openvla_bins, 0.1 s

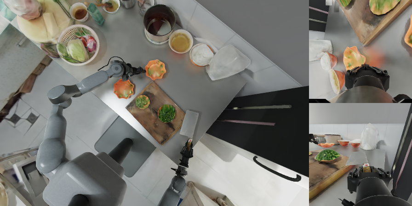R 265 280 1146, 31 -90 31, 95 29 -11, 26. L -61 -242 1189, 66 -9 75, -74 12 66, 2. Camera 1230, 0 -5 -100

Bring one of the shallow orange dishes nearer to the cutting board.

127 126 128 128 128 126 0 133 130 128 128 128 128 0
